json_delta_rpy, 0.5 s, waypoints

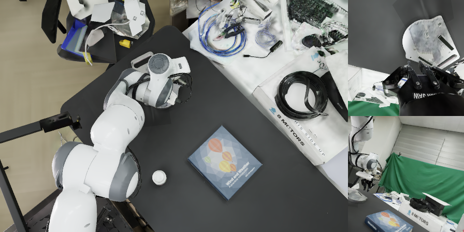R 687 364 96, 25 9 -96, -39 92 -1, 34. Camera 352 -33 1354, 18 21 -96, 76 -65 0

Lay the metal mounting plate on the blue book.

{"arm": {"position": {"x": -31.6, "y": 188.8, "z": 23.0}, "rotation": {"roll": 20.5, "pitch": 2.1, "yaw": -34.9}}}
